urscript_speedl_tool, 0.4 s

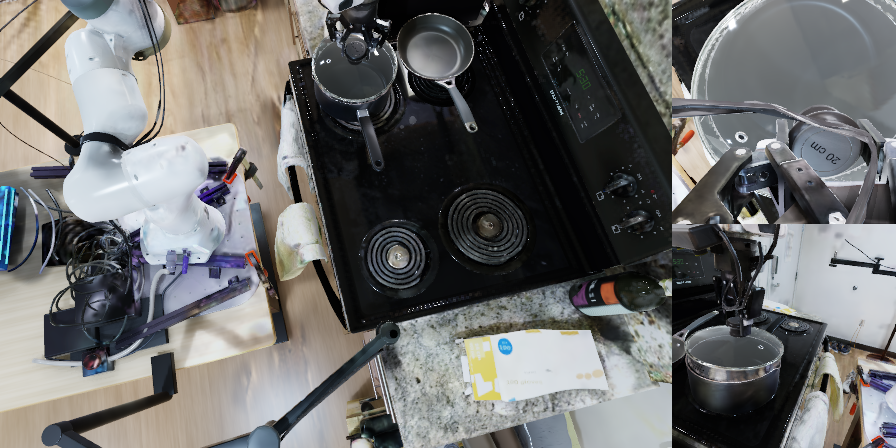R 46 739 643, -2 100 -2, 99 1 -17, 54. Camera 961, 0 96 29, 100 0 0

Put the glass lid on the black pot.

speedl(in_tool([0.011, 0.000, 0.024, 0.00, -0.09, 0.03]), a=5)
rq_move(217)
